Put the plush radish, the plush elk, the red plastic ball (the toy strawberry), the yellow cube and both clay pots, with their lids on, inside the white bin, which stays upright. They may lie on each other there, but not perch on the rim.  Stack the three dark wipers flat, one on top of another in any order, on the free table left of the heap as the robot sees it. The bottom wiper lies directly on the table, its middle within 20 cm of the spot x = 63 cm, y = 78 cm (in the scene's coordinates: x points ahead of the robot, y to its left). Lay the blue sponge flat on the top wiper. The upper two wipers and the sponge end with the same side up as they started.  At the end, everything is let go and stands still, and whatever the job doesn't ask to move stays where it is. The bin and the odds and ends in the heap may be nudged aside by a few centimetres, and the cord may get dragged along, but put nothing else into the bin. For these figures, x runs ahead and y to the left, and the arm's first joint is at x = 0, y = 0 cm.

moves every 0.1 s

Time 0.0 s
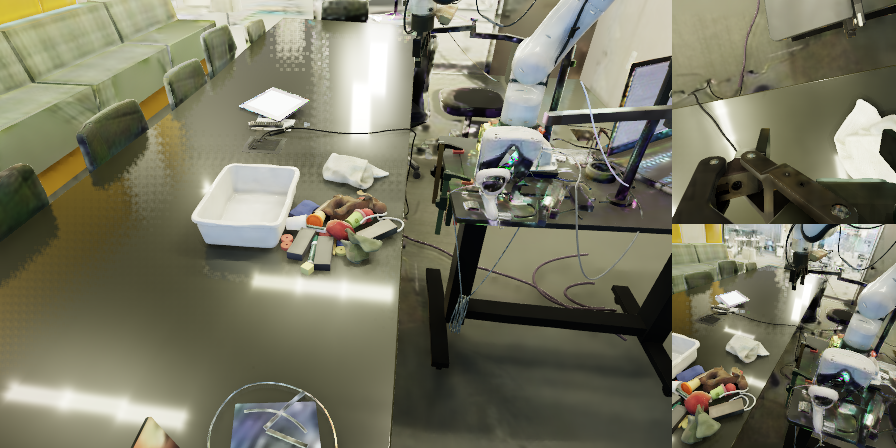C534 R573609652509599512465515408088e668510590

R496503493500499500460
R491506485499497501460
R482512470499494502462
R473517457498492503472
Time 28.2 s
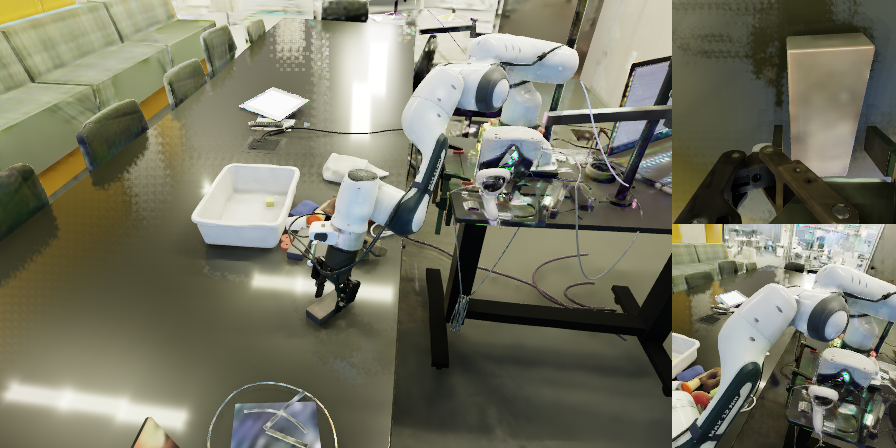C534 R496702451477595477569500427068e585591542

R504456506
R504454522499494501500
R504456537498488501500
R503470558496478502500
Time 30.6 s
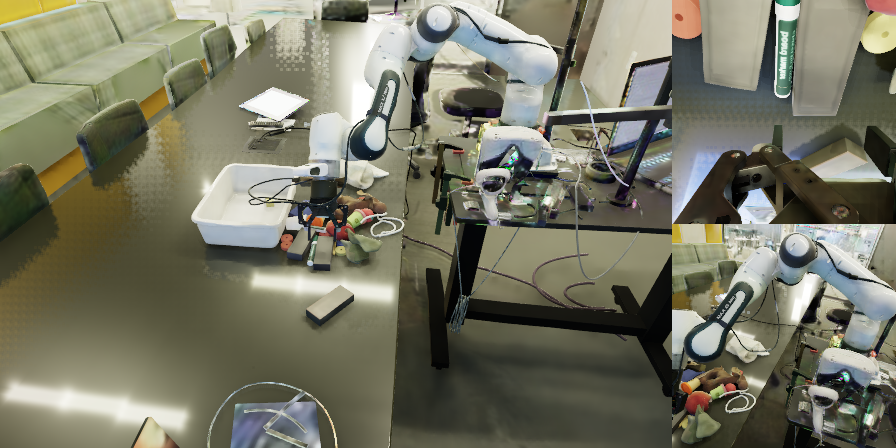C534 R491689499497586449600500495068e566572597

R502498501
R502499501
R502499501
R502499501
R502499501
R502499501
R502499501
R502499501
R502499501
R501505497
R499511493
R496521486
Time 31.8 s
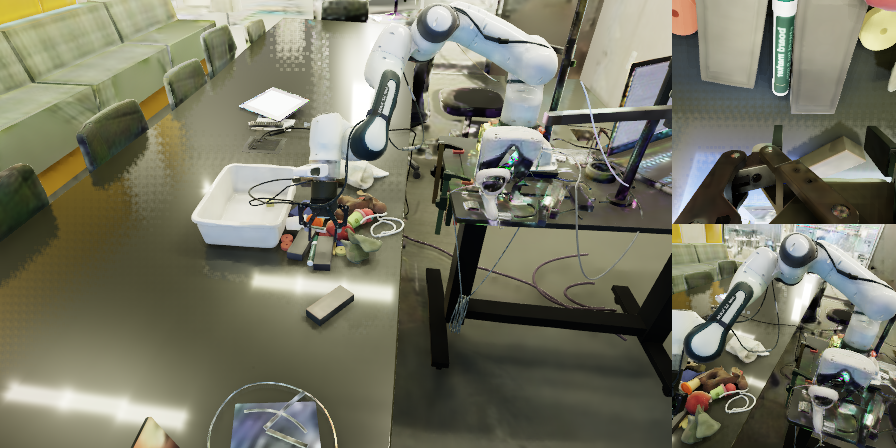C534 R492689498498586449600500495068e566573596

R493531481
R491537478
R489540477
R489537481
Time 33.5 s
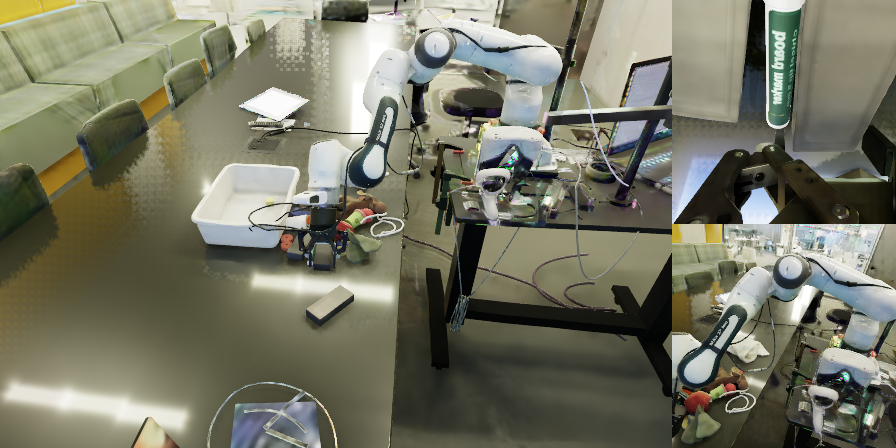C534 R491705490498586449600499495060e565587587

R498502500499501501460
R499501499499501501460
R500501499499500500460
R501502499500500500460
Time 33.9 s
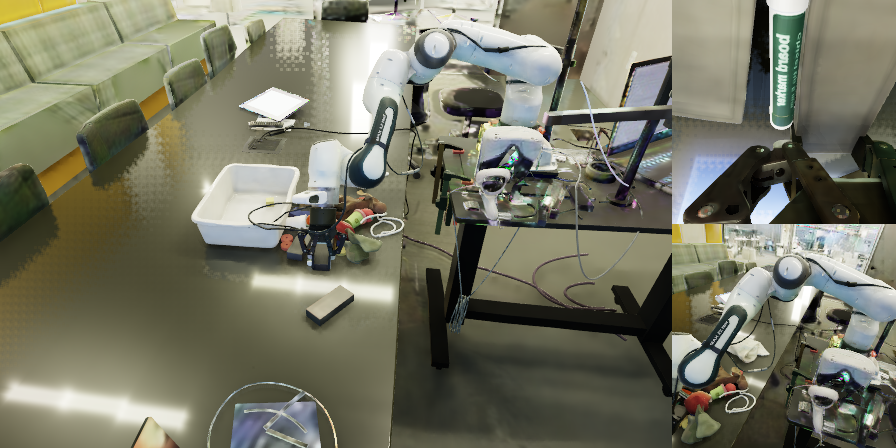C534 R490705490497586449600500495042e565587587

R501502499500500500460
R501501499500500500460
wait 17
R504494497
R506487494
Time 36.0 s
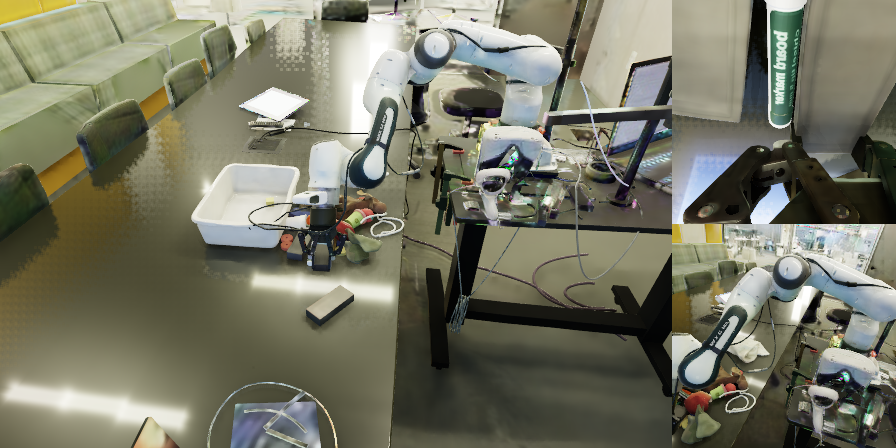C534 R491705489497586448600500495042e565587587

R509474492500502500490
R509461491500505500490
R504443488501513500490
R499430486502520500490
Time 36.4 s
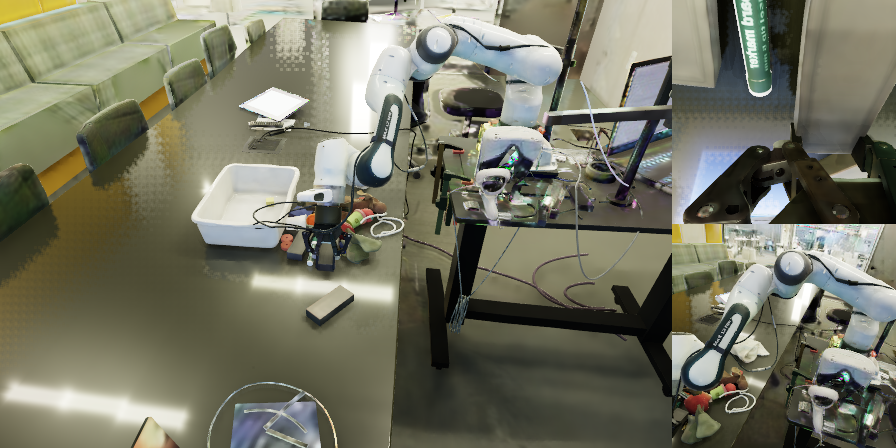C534 R493699484494584446599499488042e566582585

R496437472503528500490
R494451460504534500490
R492467443504536500490
R488476430503537500490
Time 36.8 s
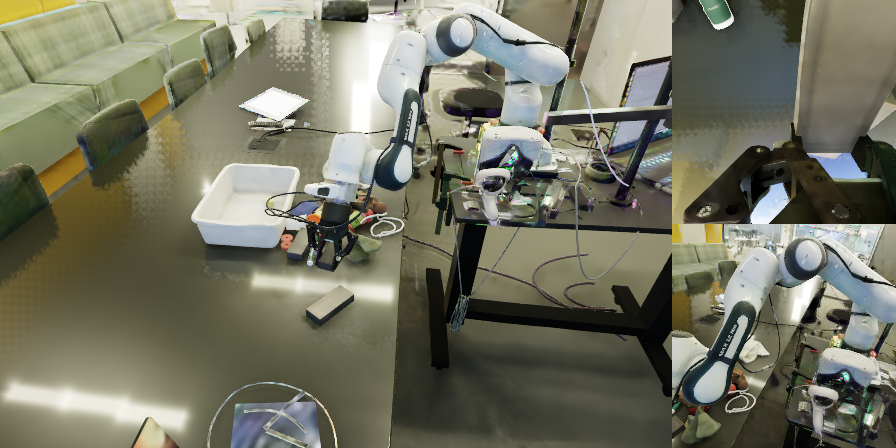C534 R495690471480586453591498459042e572572568

R483480428501536501490
R477481430500535503490
R475489442499527503490
R474500452499519502490
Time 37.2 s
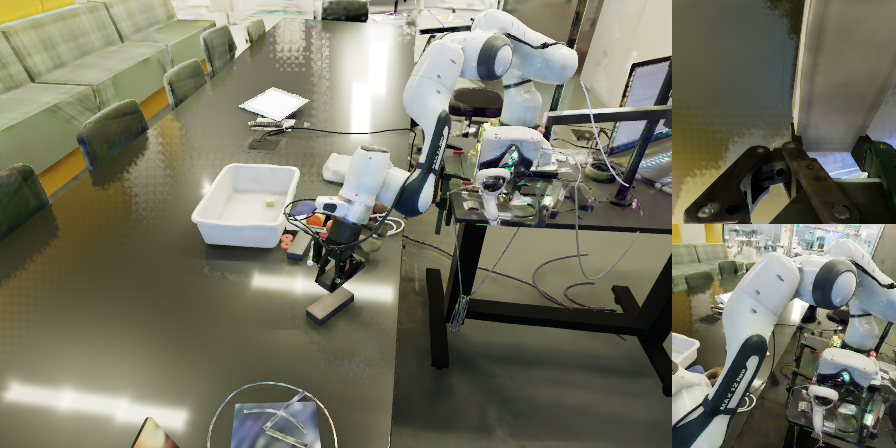C534 R494687450466587463575501434042e584575545

R474514468498512501490
R472523481498508500490
R475523490498506500490
R478518493498504500490
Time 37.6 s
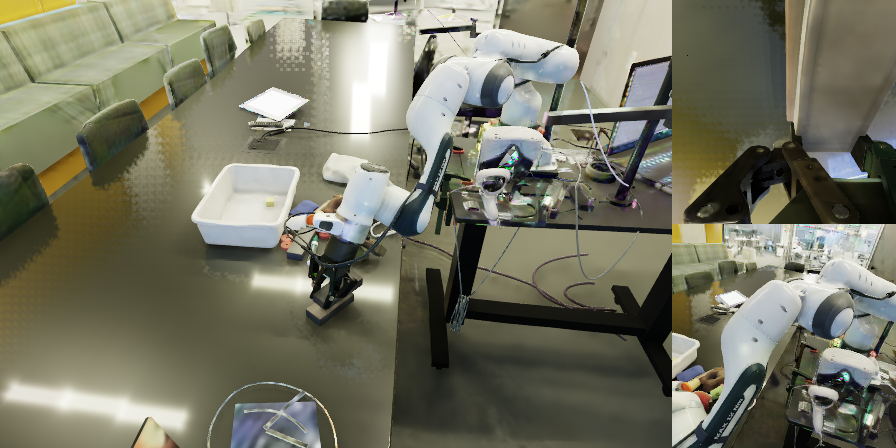C534 R491695445464586465571501430042e586589540

R483511493498504500490
R486506493498503500490
R488499494498503499490
R491498496499503499490
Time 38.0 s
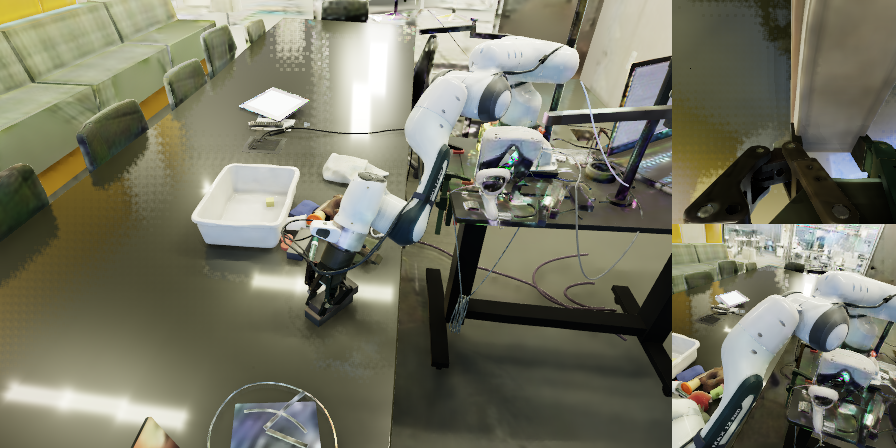C534 R488699444462585464571502429042e587597540

R494498498500503498490
R495498499500503498490
R496498499500503497490
R497498500500503497490
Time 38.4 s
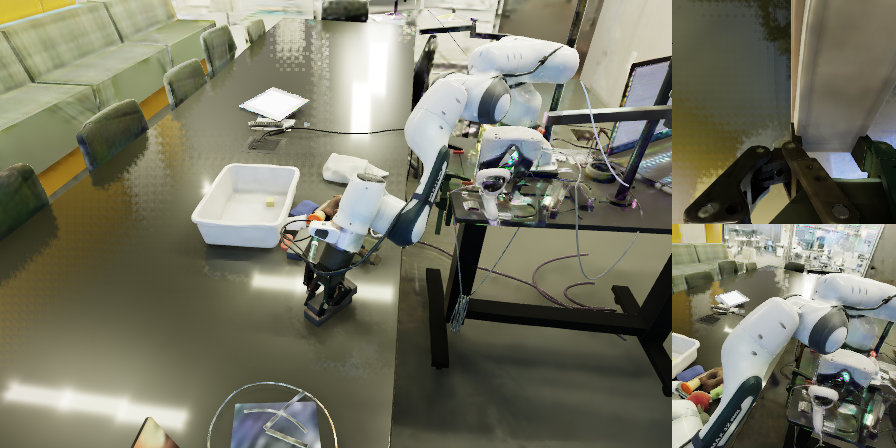C534 R488699443462585464570501429042e587599541

R497498500
R497498500
R498498500
R499498500
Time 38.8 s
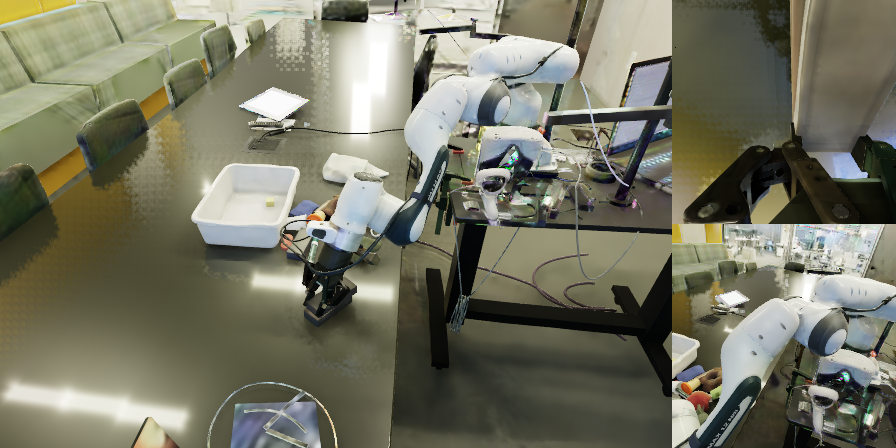C534 R487699443463586465569500427042e587600541

R499498500
R500498500
R500498500
R500498500
R500498500
R500498500
R500498500
R500498500
R500498500
R500498500500500501524
R500498500500500501524
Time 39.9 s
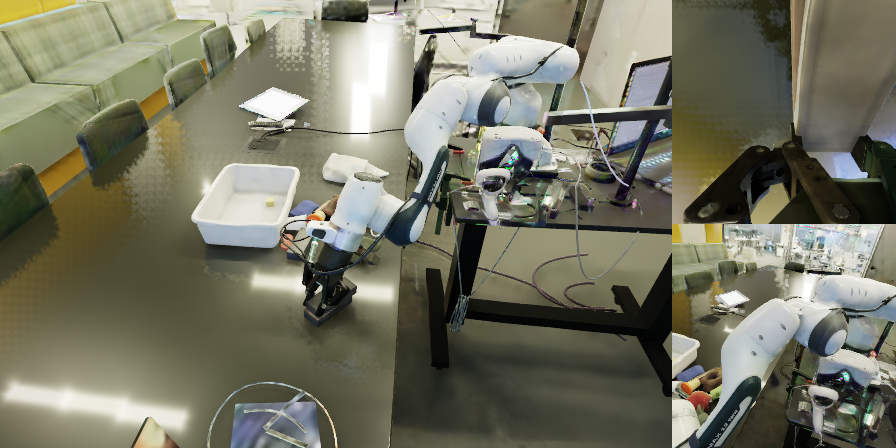C534 R487699443463586465569500427046e587600541

R500498500500500500524
R500498500500500500517
R500499500500500500507
hold
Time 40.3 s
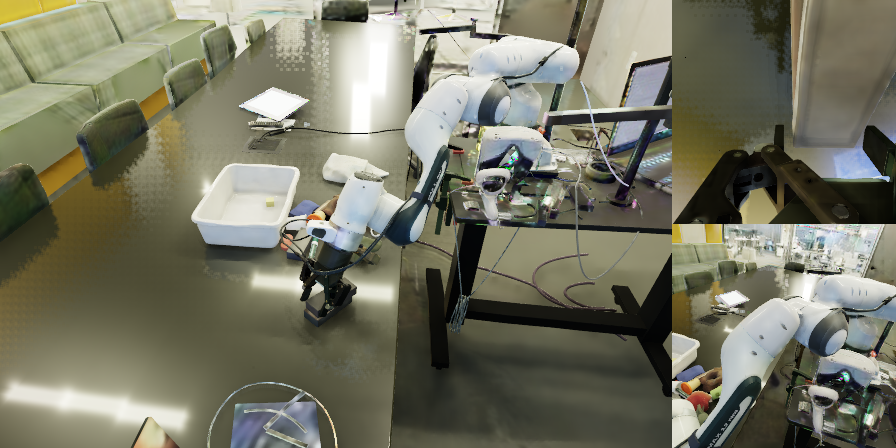C534 R487698443463586465569500427066e587599540

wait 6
R502491502
R504482504
R508465508
R512451512
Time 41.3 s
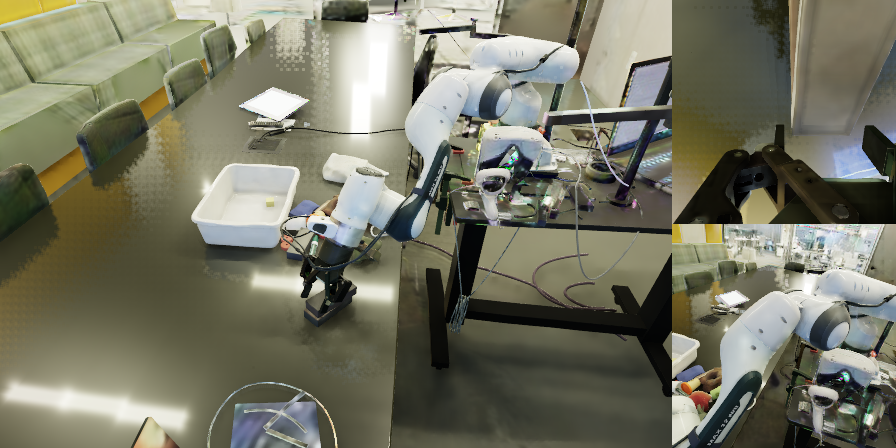C534 R487693443462585464569500427066e587593540

R518453527501508499510
R525461540501517497510
R531476553502527496507
R536488560501534495500
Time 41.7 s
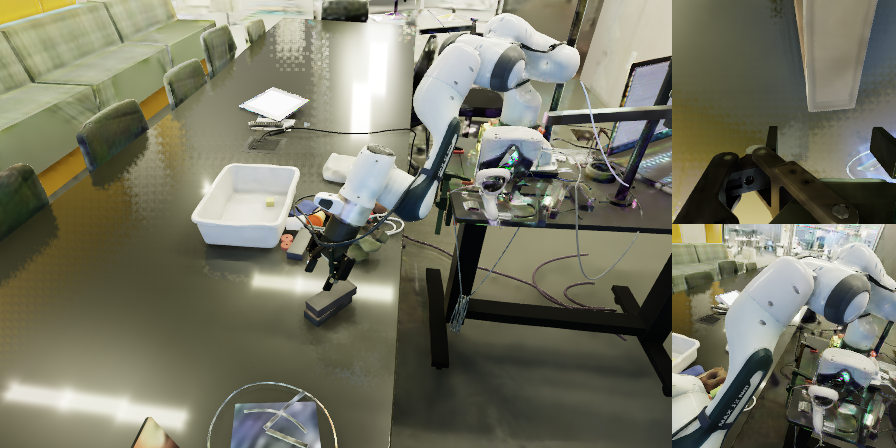C534 R490683453457586472554499416076e591574537

R538494563501538496500
R539496563500539496500
R539497561499539496500
R539498559499539496500
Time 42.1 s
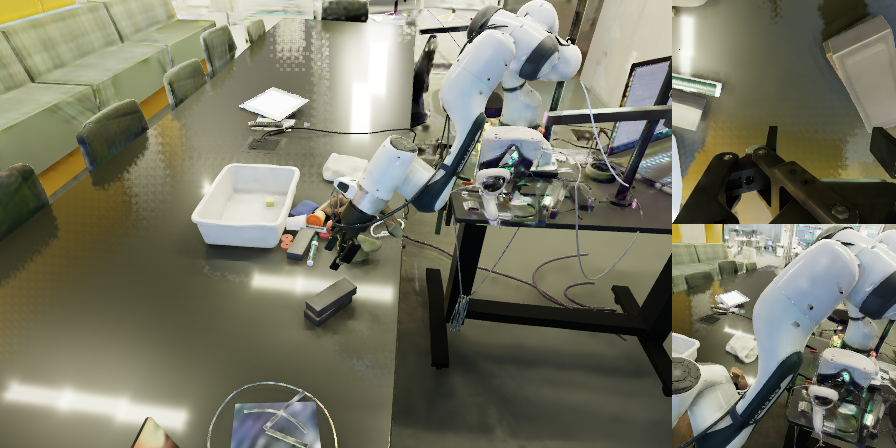C534 R497682473452587491515498401076e605562531

R538500558499540496500
R538501557500540495500
R538501554500539495500
R538502552500538495500
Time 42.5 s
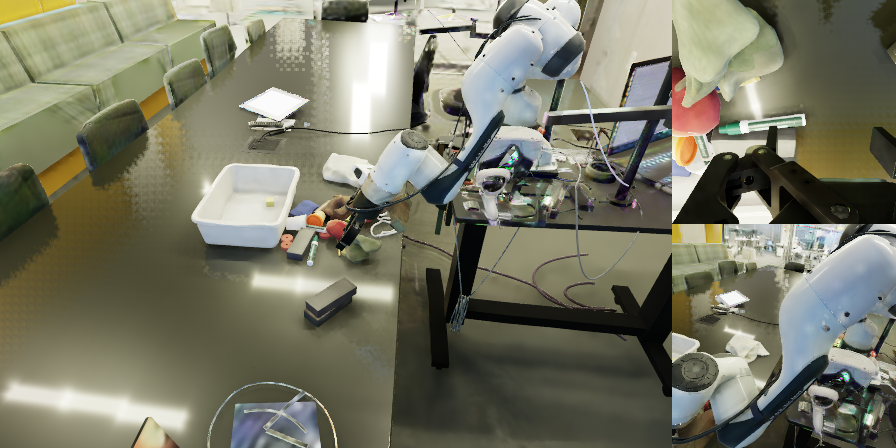C534 R504681490454588509476498403076e616557527

R535502548500538495500
R533503544500537495500
R527506534499531496500
R522508526499524496500
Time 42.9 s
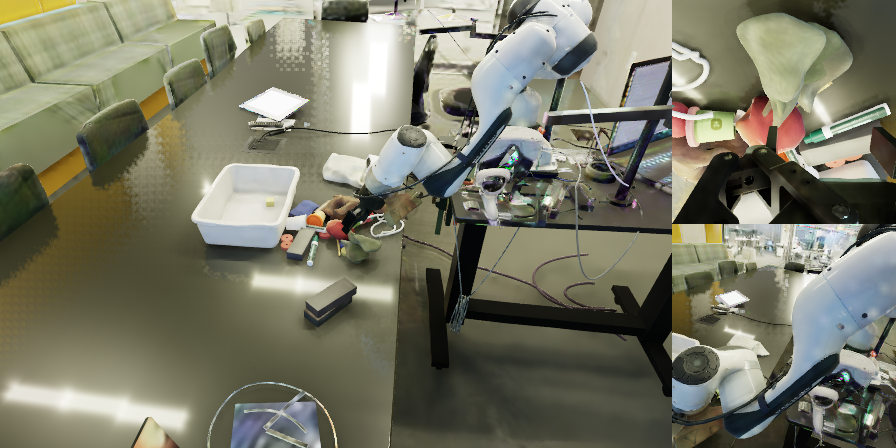C534 R512682509465590527437499423076e623555525

R515513516499514497500
R510516508500506497500
R507514499500501497500
R504511492
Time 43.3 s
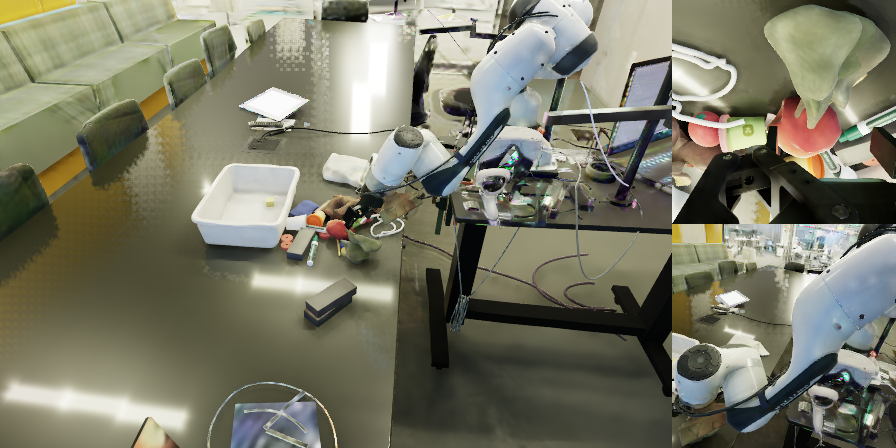C534 R515684516469590531429499430076e623554525

R502509488499498498500
R502508486499498498500
R501508486499497498500
R501508486499497498500
R501508486499497498500
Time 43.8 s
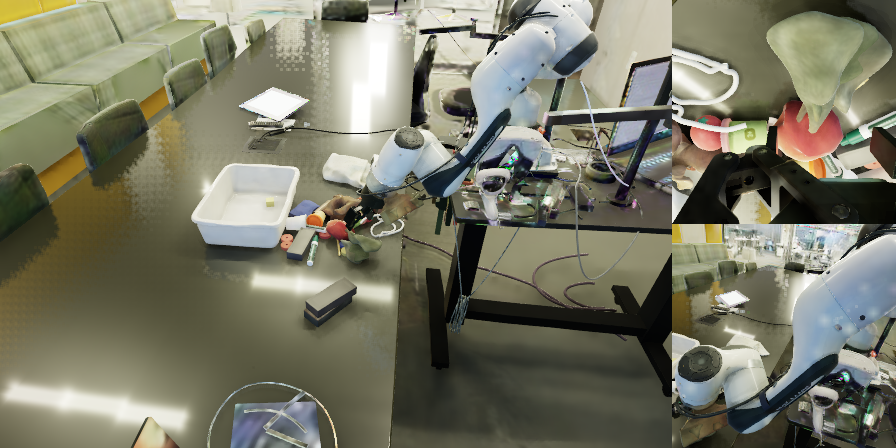C534 R516685515469590531429500430076e623555525

R499506489
R497504494
R496502498
R497501501
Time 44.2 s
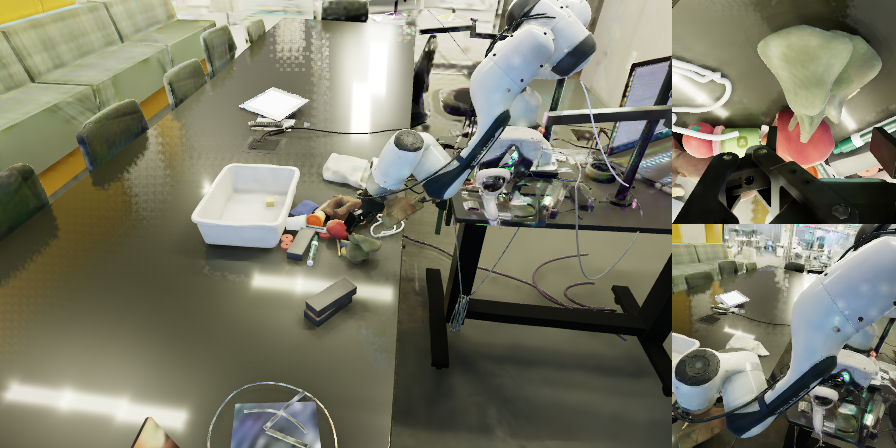C534 R515686513470591529430499429076e622555525

hold
hold
R502500500
hold
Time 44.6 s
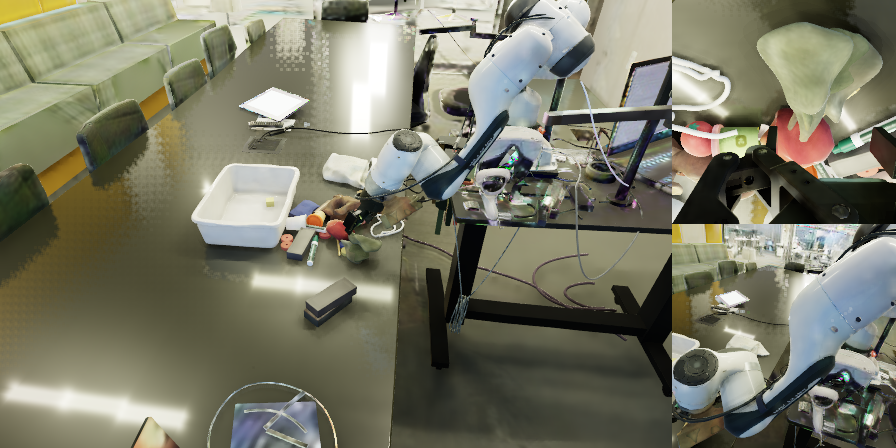C534 R515686513470591529430500428076e622556525

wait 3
R498506500500503500500
R495512499500505500500
R490523501500506500500
R485532504500507501500
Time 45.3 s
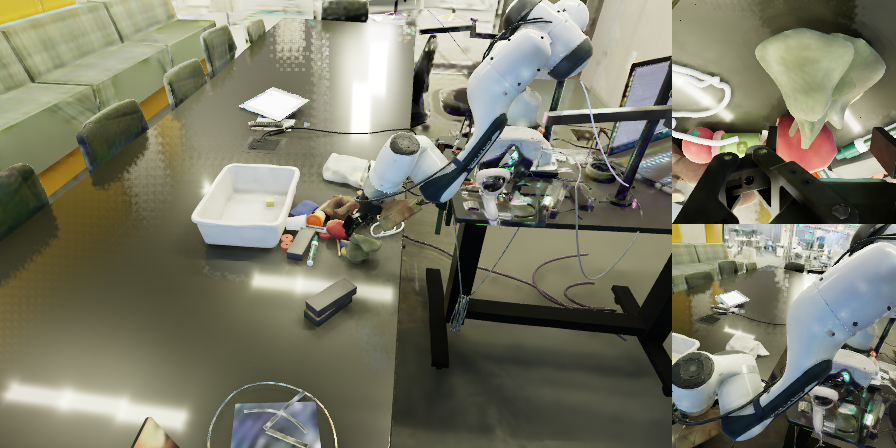C534 R515689513472591530428501430076e620558525

R483537508500506502500
R483538510500504502500
R485532508500503502500
R486526505499502503500
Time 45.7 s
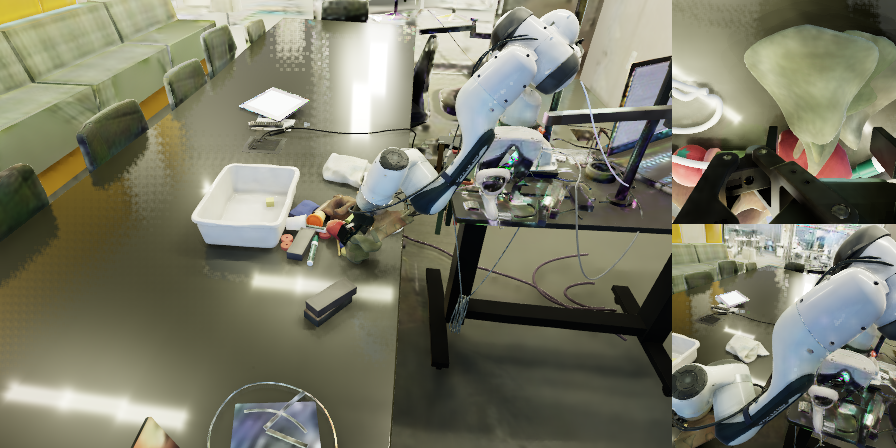C534 R512699516474591532426503433076e616565524

R487521502499501503500
R488519502499501503500
R492512501498501503500
R495506501498501503500
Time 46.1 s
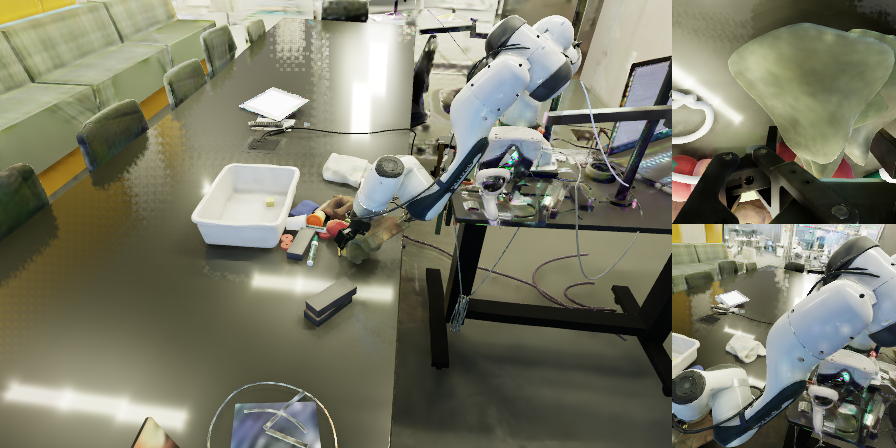C534 R511704518475591533426504433076e613570524

R497502500498501504500
R497500499498501503500
R496500498498501503500
R495500497498501503500
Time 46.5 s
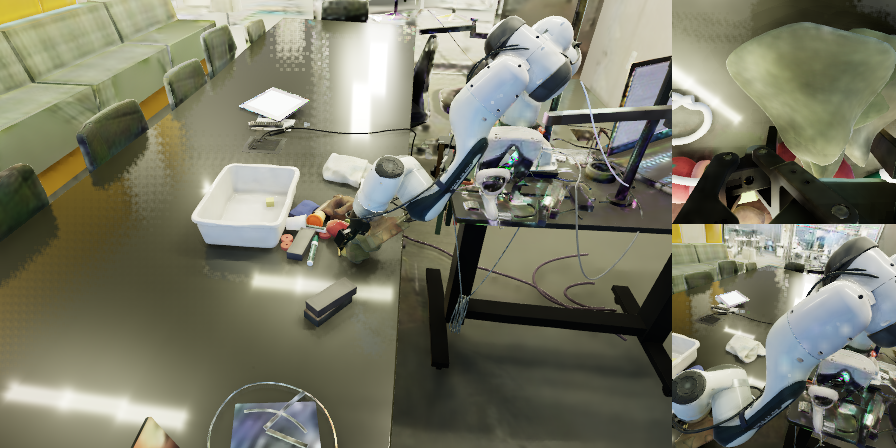C534 R510705518474591533426503433076e613570524

R495500497498501503460
R495500497498501503460
R495500498499501503460
R495500499499501503460
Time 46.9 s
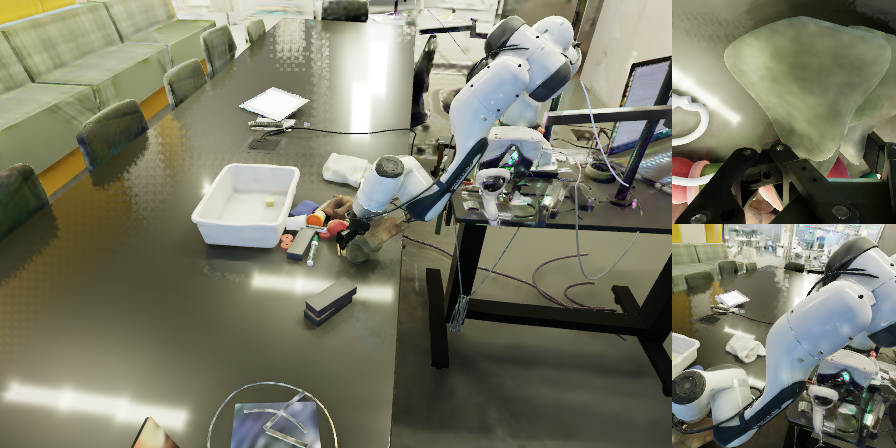C534 R510704517474591532426502433055e613570524

R496501500499501502460
R497501501500501502460
R499502501500500501460
R500502501500500501460
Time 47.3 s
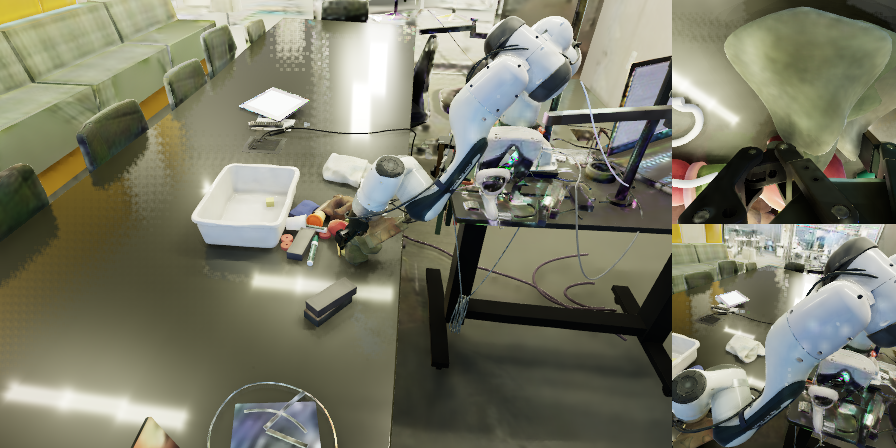C534 R509704517472591532425500434051e612570524

R500502501500499500460
hold
R501501501
R501501501
R501501501
